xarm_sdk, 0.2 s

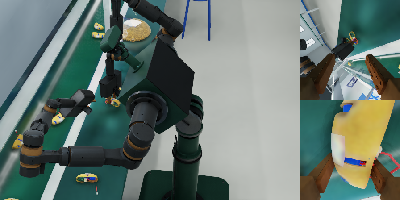R 426 -235 17, 1 1 -100, 37 93 1, 35. L 457 19 184, -27 -77 -57, 66 29 -70, 36. Base. Camera -49 1417 1331, 13 -78 -61, -99 -16 0
right.set_servo_cartesian([426.4, -235.1, 17.2, 179.4, 0.3, 158.0])
right.set_gripper_position(415)
left.set_servo_cartesian([457.4, 18.6, 183.8, -129.4, 25.4, 141.4])
left.set_gripper_position(428)
base.move(0.0, 0.0, 0.0)

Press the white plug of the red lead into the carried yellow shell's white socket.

right.set_servo_cartesian([426.4, -235.1, 17.3, 179.4, 0.3, 158.0])
right.set_gripper_position(339)
left.set_gripper_position(414)
